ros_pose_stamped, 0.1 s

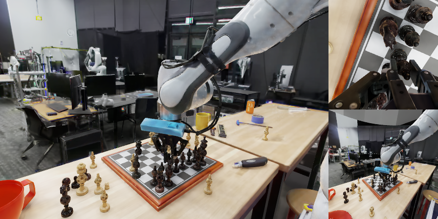R 451 59 81, -2 -2 -100, 92 40 -2, 21. Camera 38 477 419, 71 -66 -25, -67 -74 4
pose: {position: {x: 0.4511, y: 0.0585, z: 0.0810}, orientation: {x: -0.550, y: -0.835, z: 0.014, w: 0.001}}
gripper: {position: 0.0212}

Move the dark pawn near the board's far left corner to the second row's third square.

pose: {position: {x: 0.4517, y: 0.0589, z: 0.0782}, orientation: {x: -0.539, y: -0.842, z: 0.004, w: 0.003}}
gripper: {position: 0.0004}
